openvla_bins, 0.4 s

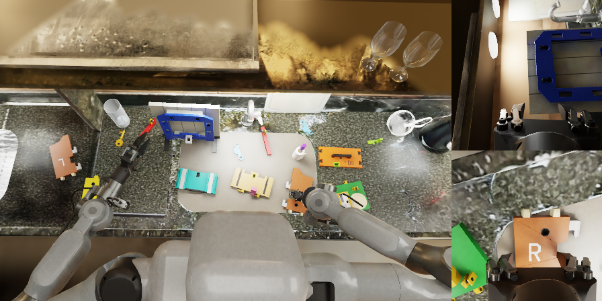R 302 181 1217, 5 8 100, -97 -24 7, 74. L -264 -41 1021, 46 -81 35, -8 36 93, 58. Camera 1217, 1 -33 -94

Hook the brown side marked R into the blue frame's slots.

128 126 124 129 129 128 157 128 128 128 128 128 128 167
